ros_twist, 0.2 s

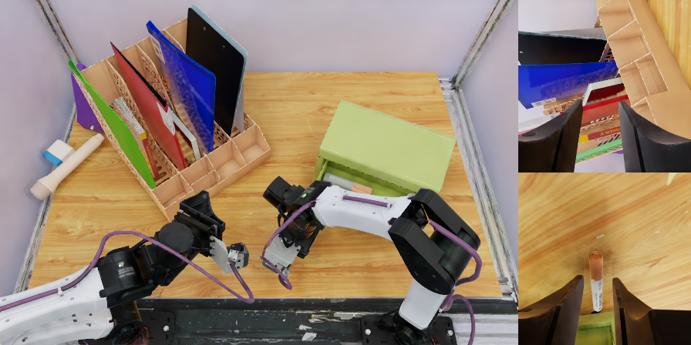R 241 -82 25, 10 8 -99, 49 86 12, 30. L 219 129 194, 80 -49 -35, -35 10 -93, 35. Camera -167 7 972, 51 1 -86, 2 -100 -1

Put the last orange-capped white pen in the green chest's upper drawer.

right_twist: {linear: {x: 0.002, y: 0.002, z: -0.029}, angular: {x: -0.08, y: 0.05, z: 0.00}}
right_gripper: {position: 0.030}
left_twist: {linear: {x: 0.000, y: 0.000, z: 0.000}, angular: {x: 0.00, y: 0.00, z: 0.00}}
left_gripper: {position: 0.034}
